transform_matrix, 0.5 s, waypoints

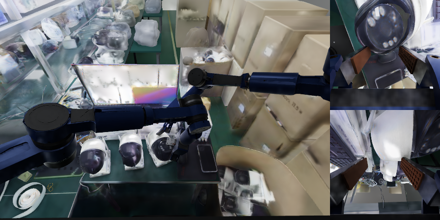R 511 29 194, -8 61 -79, -99 -14 -1, 65. L 419 -46 149, 34 18 -92, 93 -22 30, 58. Base. Camera 22 -2 803, 71 -1 -70, -1 -100 0
right matrix: 0.120 -0.989 -0.082 0.511 -0.778 -0.145 0.612 0.029 -0.617 -0.009 -0.787 0.194; gripper: 0.065
left matrix: 0.149 0.928 0.342 0.419 0.959 -0.221 0.181 -0.046 0.243 0.301 -0.922 0.149; gripper: 0.058
base: 0.000 0.000 0.000

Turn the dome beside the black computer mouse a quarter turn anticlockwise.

right matrix: 0.120 -0.989 -0.082 0.512 -0.779 -0.145 0.610 0.029 -0.616 -0.010 -0.788 0.193; gripper: 0.064
left matrix: 0.036 0.890 0.455 0.416 0.965 -0.150 0.216 -0.043 0.260 0.431 -0.864 0.153; gripper: 0.053
